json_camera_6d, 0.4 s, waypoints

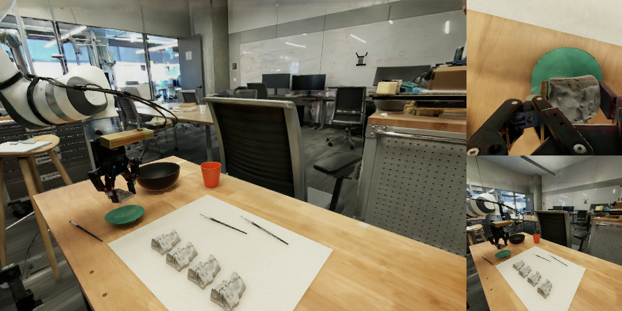R -312 114 659, 19 96 21, -47 27 -84, 49. Camera 387, -2 -95 -31
{"arm": {"position": [-0.312, 0.114, 0.659], "rotation": [0.860, -0.061, -0.507, -0.475, 0.273, -0.837], "gripper": 0.049}}

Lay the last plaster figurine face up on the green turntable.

{"arm": {"position": [-0.306, 0.109, 0.652], "rotation": [0.904, -0.103, -0.414, -0.370, 0.293, -0.882], "gripper": 0.009}}
